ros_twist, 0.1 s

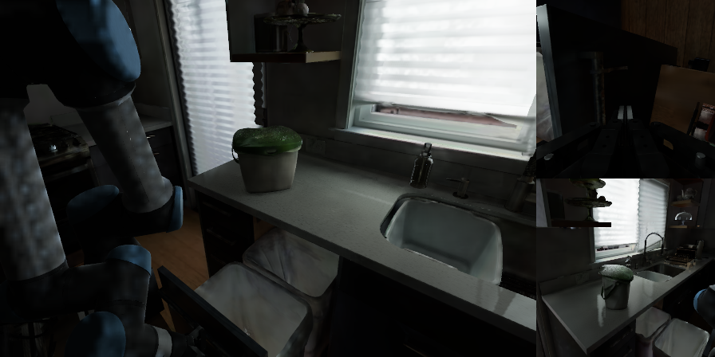R 57 -340 -68, 50 8 -86, -85 -14 -50, 1. Camera -52 -702 543, 60 67 -44, 74 -68 -2

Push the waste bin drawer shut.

twist: {linear: {x: 0.029, y: 0.003, z: -0.036}, angular: {x: 0.00, y: 0.00, z: 0.00}}
gripper: {position: 0.000}
